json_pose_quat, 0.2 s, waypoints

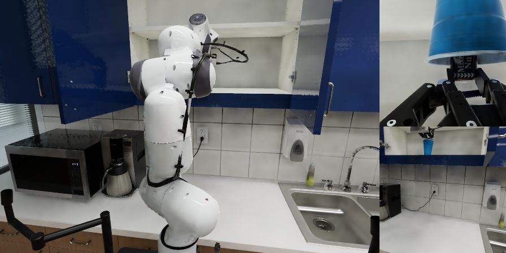R 707 -9 784, 87 -1 -50, 2 100 1, 33. Camera -499 -114 759, 96 15 -26, 15 -99 0
{"arm": {"position": [0.707, -0.009, 0.784], "rotation": [0.502, 0.010, 0.865, 0.001], "gripper": 0.033}}

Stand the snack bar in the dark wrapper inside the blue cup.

{"arm": {"position": [0.704, 0.001, 0.784], "rotation": [0.494, 0.000, 0.870, 0.002], "gripper": 0.000}}
